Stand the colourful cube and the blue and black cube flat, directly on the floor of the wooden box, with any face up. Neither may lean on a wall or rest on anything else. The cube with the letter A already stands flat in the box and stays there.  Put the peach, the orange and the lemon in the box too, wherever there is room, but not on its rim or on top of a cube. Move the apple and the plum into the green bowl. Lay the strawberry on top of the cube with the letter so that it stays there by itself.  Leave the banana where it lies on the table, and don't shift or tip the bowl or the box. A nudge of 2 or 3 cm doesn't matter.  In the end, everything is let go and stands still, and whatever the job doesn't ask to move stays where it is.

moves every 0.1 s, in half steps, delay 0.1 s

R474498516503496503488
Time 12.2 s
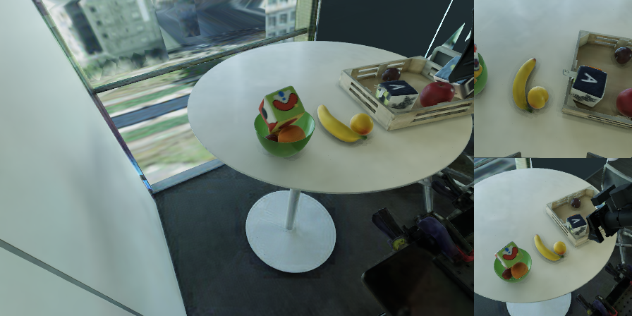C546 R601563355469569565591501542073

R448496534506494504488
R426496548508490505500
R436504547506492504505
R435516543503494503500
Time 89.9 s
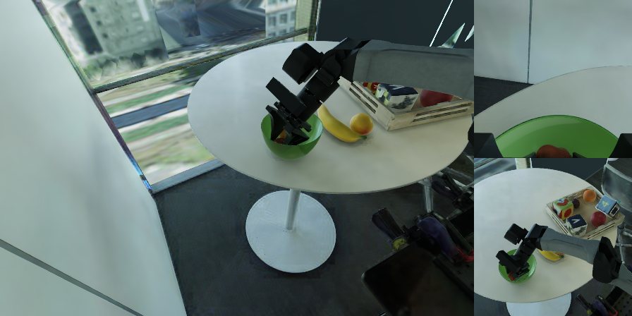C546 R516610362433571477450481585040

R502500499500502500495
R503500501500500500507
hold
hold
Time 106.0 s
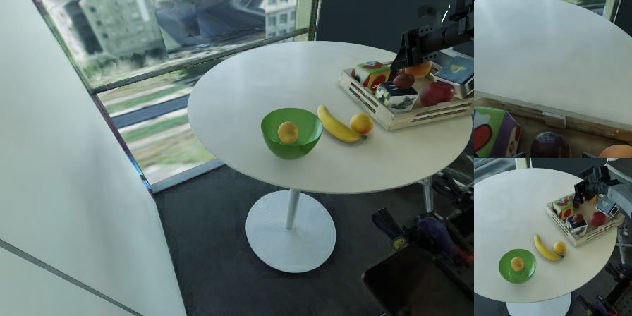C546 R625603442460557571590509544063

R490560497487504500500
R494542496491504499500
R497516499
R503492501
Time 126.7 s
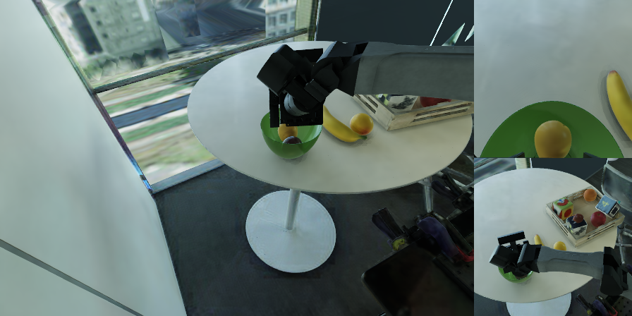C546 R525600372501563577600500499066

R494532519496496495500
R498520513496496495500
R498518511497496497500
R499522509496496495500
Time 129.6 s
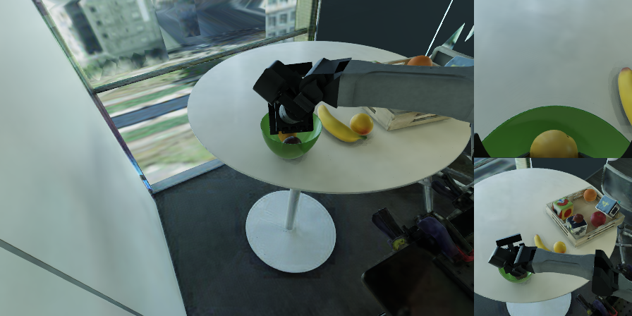C546 R525608376502565576600497500051

R502500499500500500495
R502500499500500500495
R502500499500500500495
R502500499500500500507
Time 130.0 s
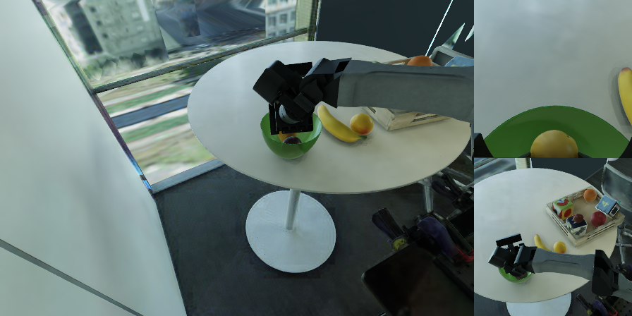C546 R525608376502565576600497500049

R498472501504500505500
R496442501506500511500
R496400499513500519500
R496358499518500525500
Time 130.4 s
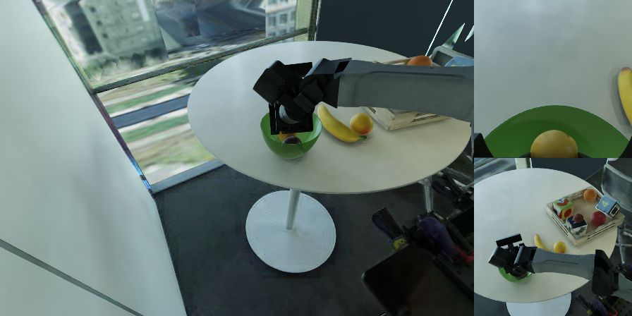C546 R525608376502565576600497500049

R490310495525498534500
R482326502525500534500
R482318498527498535500
R501338521527492528500
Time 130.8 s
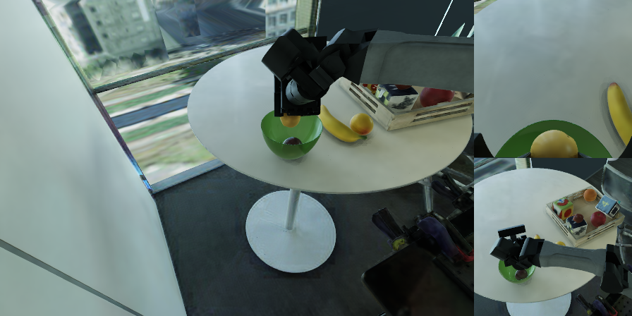C546 R525588375495559580600508500049

R520346544530488523500
R538374565525488516500
R548400585522490513500
R552426592520490510500
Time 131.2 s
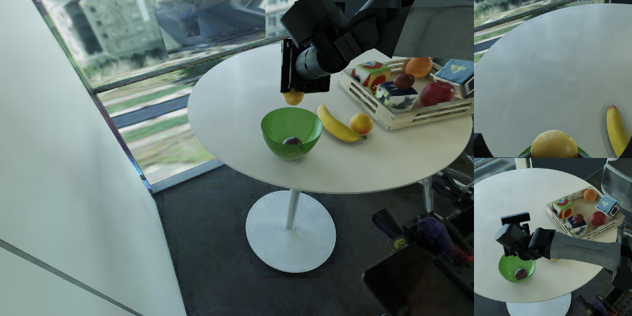C546 R529575382488552585599513506049

R538446563515490505500
R534452552512488504500
R533442550515488505500
R542440557515488505500
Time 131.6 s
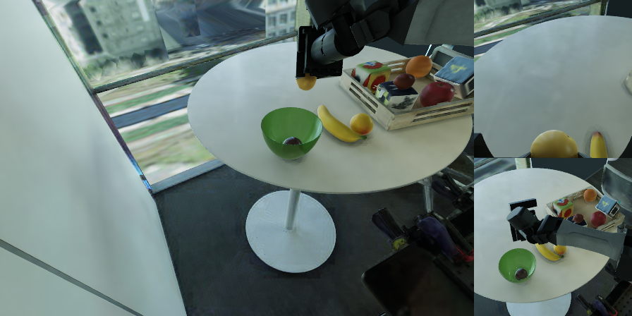C546 R537577392487551585599510509049

R539436548515490507500
R549430554515492507500
R551430554517490507500
R555430557517488505500
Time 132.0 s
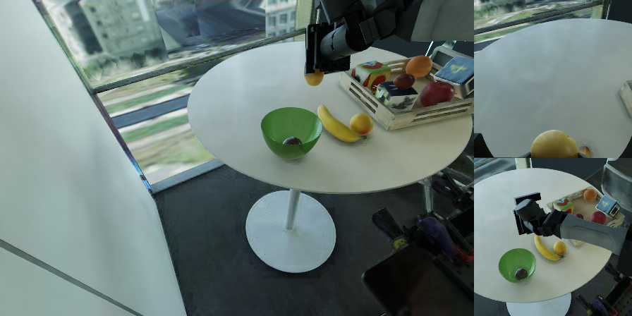C546 R545578401485551585599508512049

R544432546515490505500
R549432546517490505500
R551434546516490503500
R558436549516488503500
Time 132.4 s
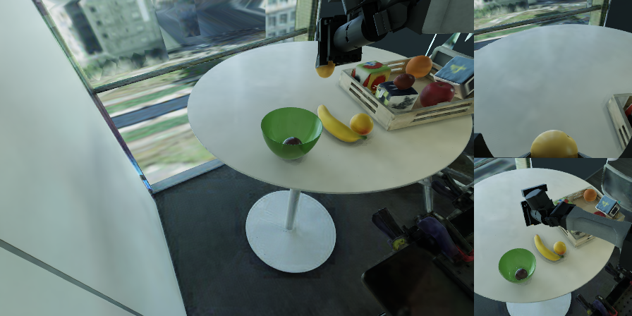C546 R555578409484551585599505515049

R549434542517490505500
R554438542516490503500
R555438542516490503500
R561436544515488501500
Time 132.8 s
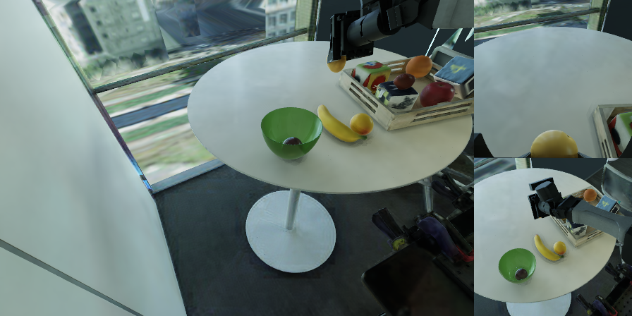C546 R564578416483550585598503518049

R551436535516490503500
R558438536515492501500
R559438538515490501500
R564440541515488499500
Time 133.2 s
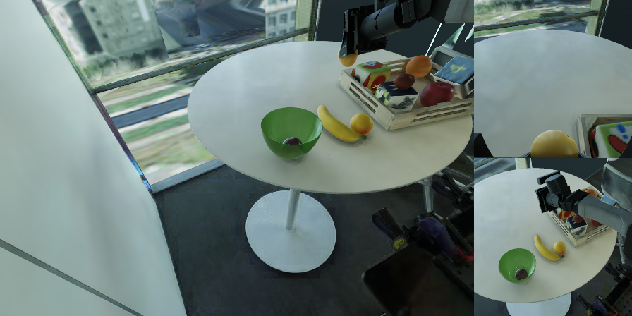C546 R574578422482551584598501521049

R553438534515490501500
R558438536515492501500
R559438538517490500500
R564440543516488498500
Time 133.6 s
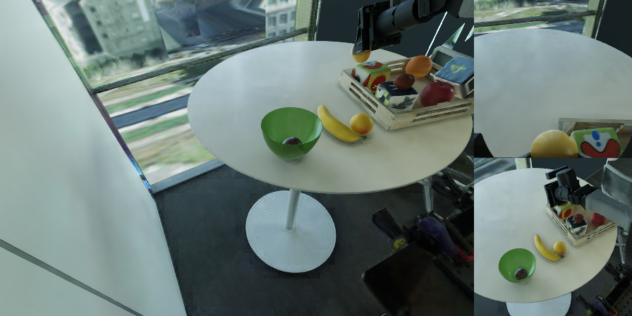C546 R585578426480551584597499523049

R552442537516490498500
R559446538515492499500
R562462535511490496500
R569472537509488495500
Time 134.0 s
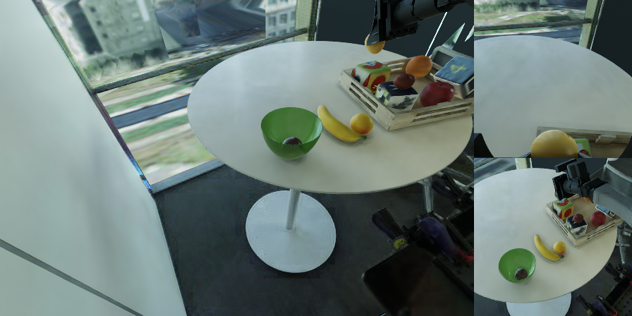C546 R596573432479547585597497526049

R557484528505492496500
R563498526501492496500
R564506524498492494500
R573506525497490492500
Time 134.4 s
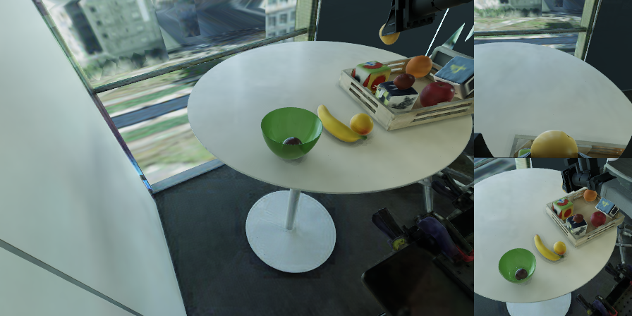C546 R607571437477545586596495528049

R559504517497492492500
R564516513494496494500
R562528512492496495500
R560536514490496495500
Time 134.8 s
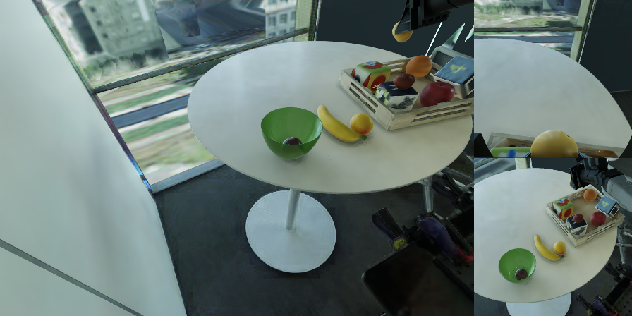C546 R618572440478546586596493529049

R548562510485498495500
R539580507482500496500
R522568501482498498500
R508572499480498499500
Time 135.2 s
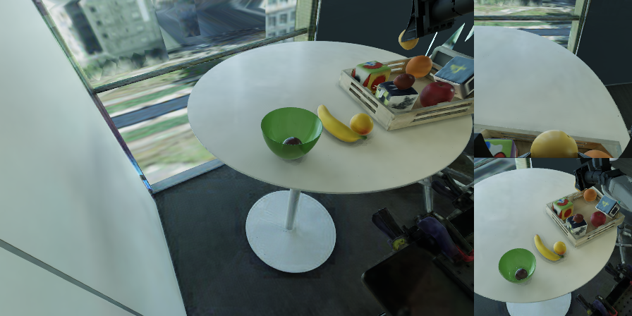C546 R626582442479553582596493528049

R501572497480498499500
R502550499487500498500
R503556497487500498500
R502556499487500498500
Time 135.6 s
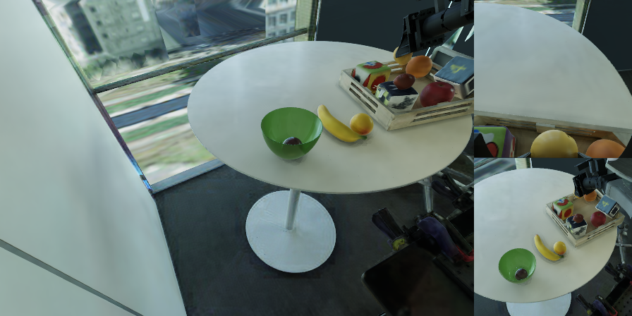C546 R625593442479560577595495529049

R503550501489500498500
R503552501489500498500
R501544497489500498500
R502534499493500498500
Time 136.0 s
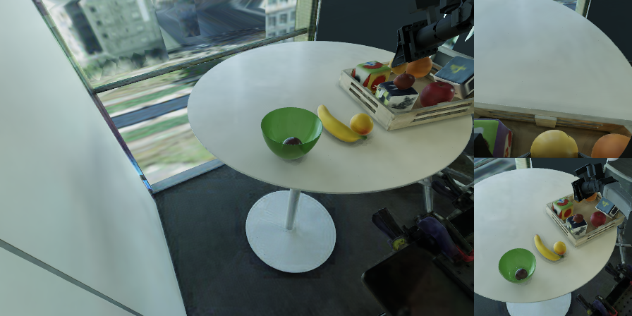C546 R625601442479564574595497530049

R503524501495500498500
R504518501
R504522499496500499500
R504526499
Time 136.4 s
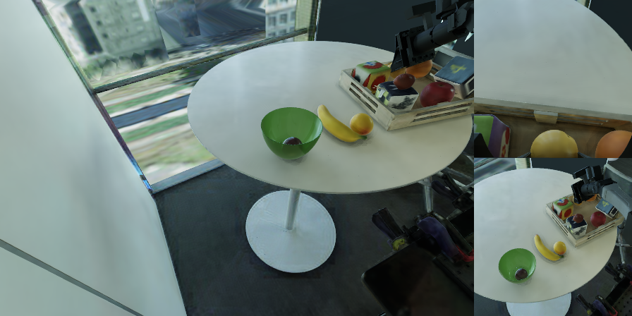C546 R625603442479565573595497530049

R502524499
R502530499493500498500
R502536499493500498500
R502532499493500498500
R503520497
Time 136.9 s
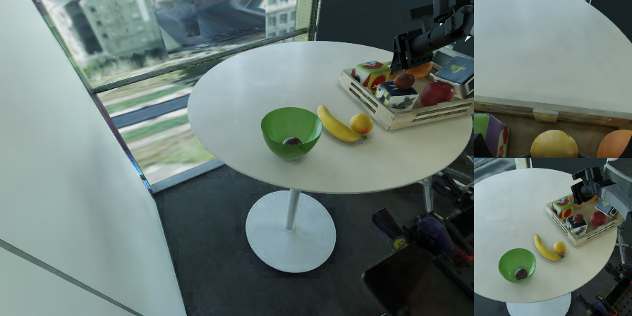C546 R625607441479567572595498530049

R504506499
R504504499
R502504499
R502504499
R502504499
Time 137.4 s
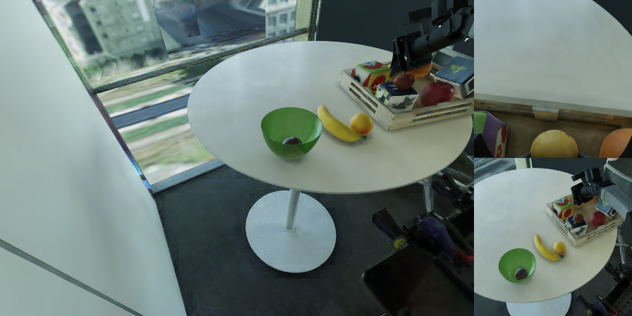C546 R625607442479567571595498530049

R501504497
R501504497
R501504497
R502504499
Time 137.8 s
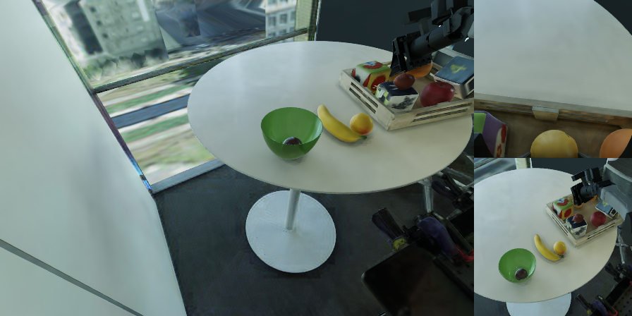C546 R625607442479567571595498530049

R502504499
R501504497
R502504499
R502504499
R502504499
R502504499
R502504499
R502504499
R501504497
hold
hold
R499504498
R499504498
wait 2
R499502498500500500514
R499502498500500500511
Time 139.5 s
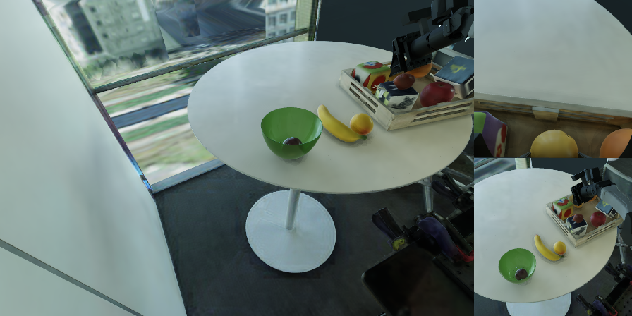C546 R625608441479568571595498530054

R500500500500500500506
R500482506
R500476511507500502500
R500476511507500502500
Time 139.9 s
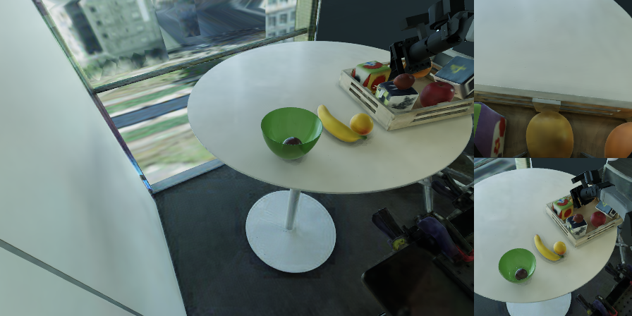C546 R626611440479570569595498530059

R500476511507500502500
R502476510506500500500
R501478508506500500500
R500484506
R501494502
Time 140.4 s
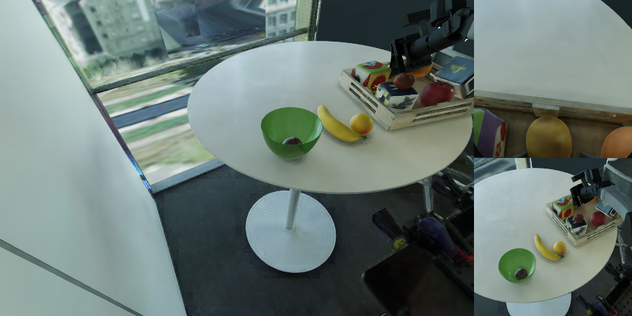C546 R626609441479568570595498530059

R501496502
R501496502
R501496502
R501496502
R501496502
R501496502
R501496502
R501496502
R501496502
R501496502
R501496502
R501496502
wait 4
R501472502506500500500
R499448504511500500500
R500416506518500502500
R499386504524500502500
R501358504530502502500
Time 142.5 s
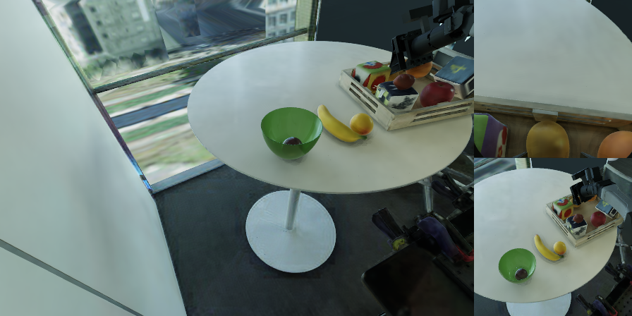C546 R625602442479564574595496530059

R504344505535504502500
R509356495530516506500
R510378481525528510500
R510424464512540515500
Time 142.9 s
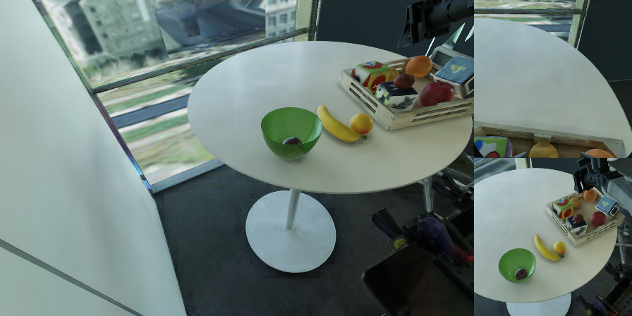C546 R627578442482550585596492525059

R508460457502548518500
R503488456497550520500
R494504455492550520500
R491510452490550520515
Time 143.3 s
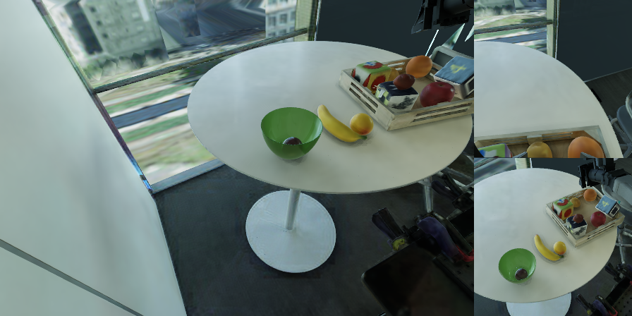C546 R629573436498548588600498503059

R495510451490550520515
R499510445489550521507
R502512440486552520500
R502520435484552521500
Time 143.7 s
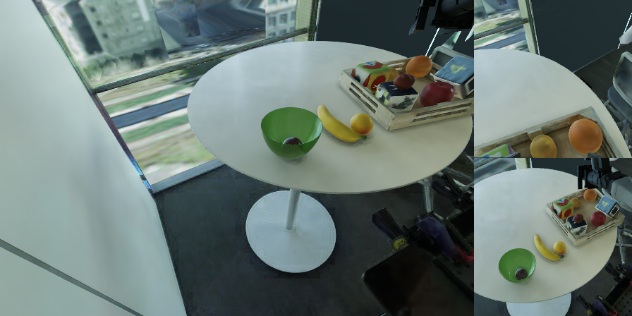C546 R629572432514549586598507481075

R500528430482550519500
R501534425479550518500
R500534423477550519500
R502534423476550517500
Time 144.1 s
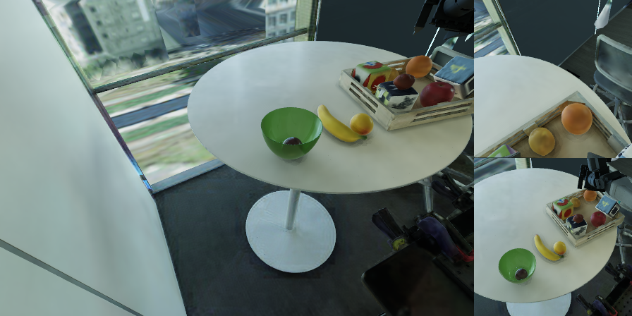C546 R629573426528554579590514459075

R502526423478550516500
R501514425483552517500
R499510428485552516500
R501518425483550517500
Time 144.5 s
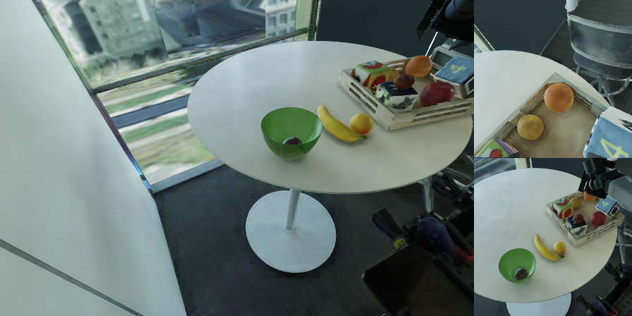C546 R630574418540561568577518439075

R499530422480550516500
R499542420478548514500
R496548418477546513500
R496554425476534509500
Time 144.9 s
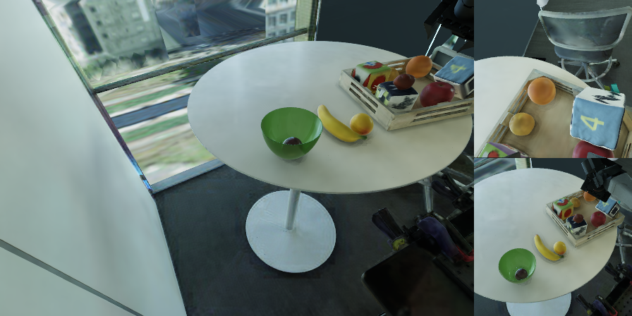C546 R630573410548567557560523423075

R496556431475522503500
R497554439477512500500
R496550442478506497500
R495534444482504498500
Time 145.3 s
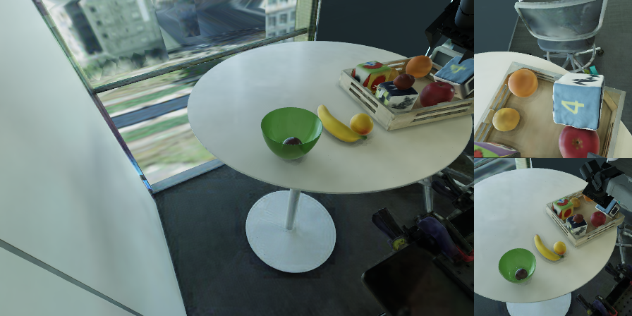C546 R630580404551572548553517417075

R495514451487504498500
R494502455491502499500
R496502455491502499500
R496510455489502500500
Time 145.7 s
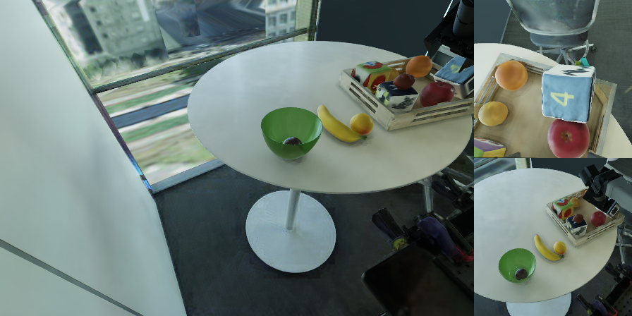C546 R630581401552573545553515416075

R495510463491502499500
R494510470491502499500
R492508473492502501500
R492506473494502500500
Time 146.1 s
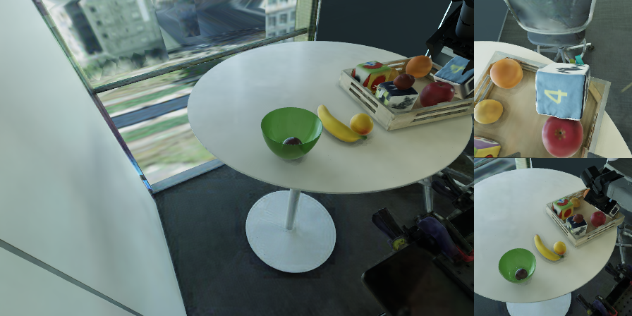C546 R630582400552573544552514416075

R492506473494502500500
R492506473493502498500
R494504477493500498500
R498502484
R504502488
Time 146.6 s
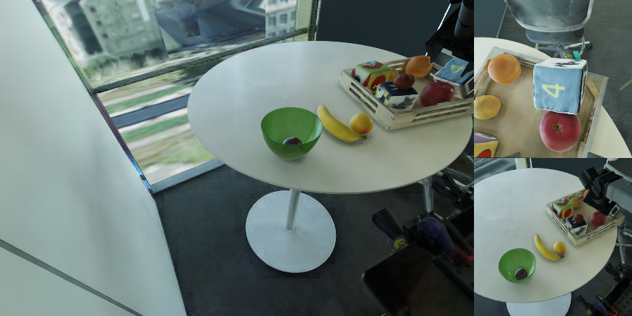C546 R629582397552574543553512416075

R504502494
R504502499
hold
hold
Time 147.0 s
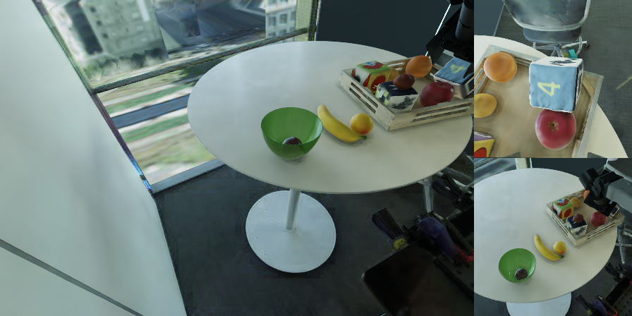C546 R629582396552574542552511415075

hold
R507524519501494504500
R512546534505488507500
R515564537505488507500
R517562541507490508500
R509540543511492507500
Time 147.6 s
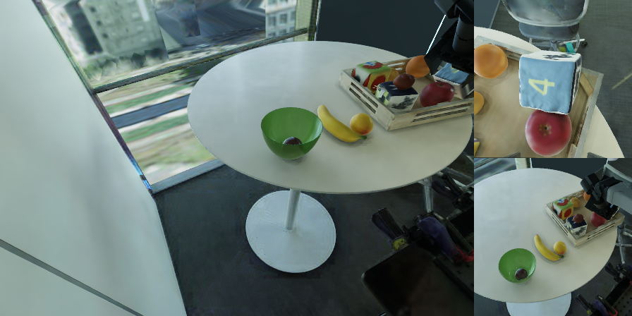C546 R633592396552576539554506416075

R500528542511492507500
R497526539511494507500
R500530534506494506500
R499536528505494507500
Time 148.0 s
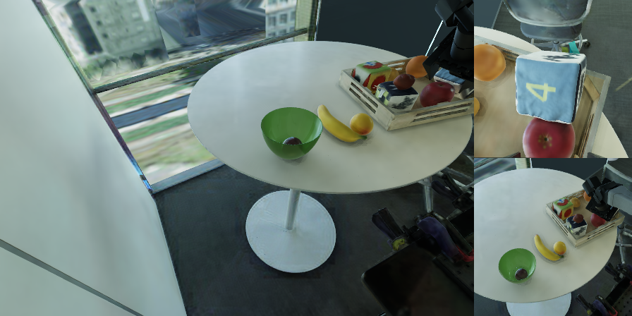C546 R634595398552575542554509416075

R501534527504496505500
R499538526502496506500
R498534524502494506500
R497538522500494506500
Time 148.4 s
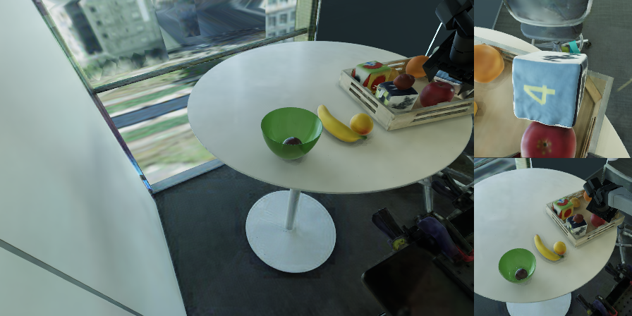C546 R635597399551574543554510417075

R500544519498496505500
R499540520498496505500
R497536520498496505500
R494536519498494505500
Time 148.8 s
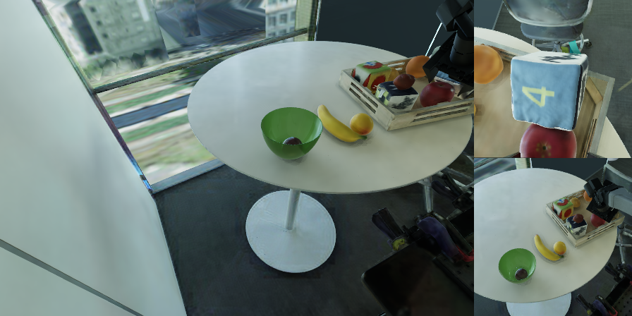C546 R636597399551575542554510416075

R494536519498494505500
R494538519498494505500
R496536518498496505500
R497534514
R497526510
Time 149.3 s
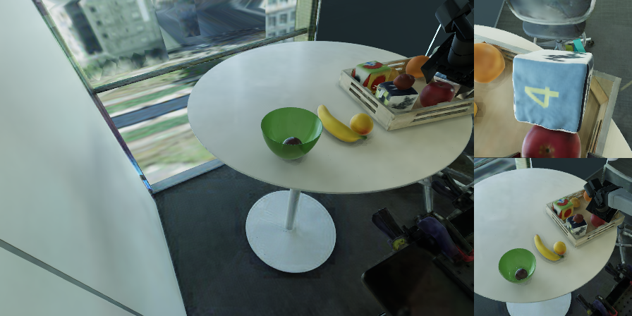C546 R636601401550576542555510417075

R496510506
hold
hold
hold
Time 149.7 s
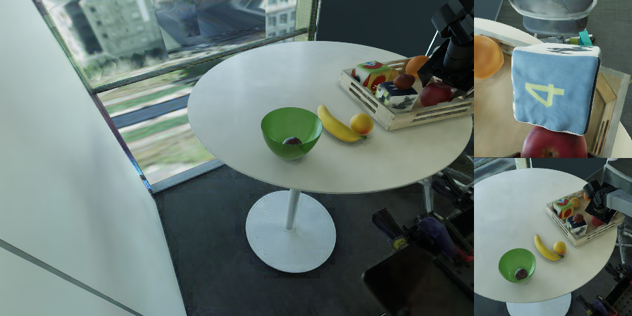C546 R635602401548576542555511417075

hold
R502498499499500498495
R502498499499500498495
R502498499499500498495
R500498500499500498495
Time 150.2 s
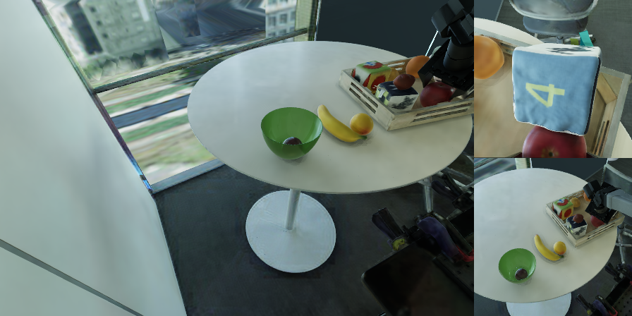C546 R635602401548576542556511418070

R500498500500500500495
R502498499500500500495
R500498500500500500495
R500498500500500500495
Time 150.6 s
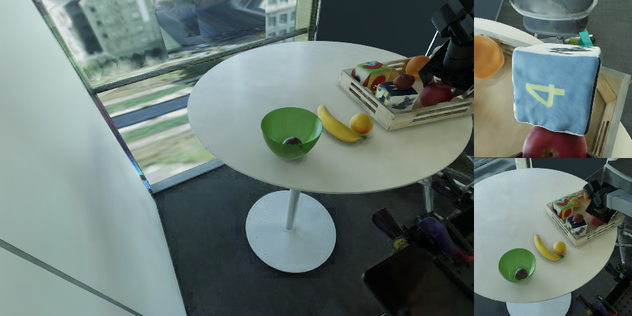C546 R635602401548576542556511418068

R500498500500500500507
R490486491497502499500
R479476484495502498500
R467462486497502499500
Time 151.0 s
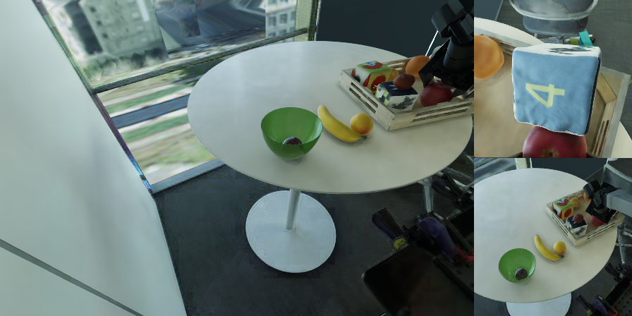C546 R635602401549577542556510417067

R459452492
R466440493506502500500
R478432491511504500500
R496418484513506500500
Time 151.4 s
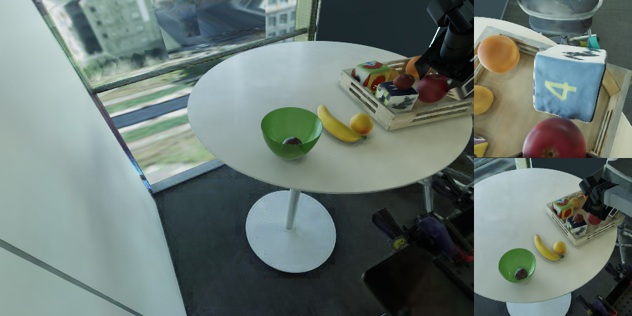C546 R629596402547577544557512419067

R503392480516506498500
R505350483523506500500
R503318484528504501500
R502346487523504500500
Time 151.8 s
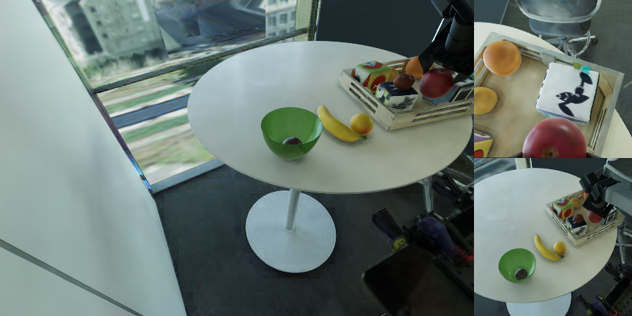C546 R629585401547575547557515419067

R497348486523500500500
R491356482521496499500
R462368490520482497500
R434382500519468495500
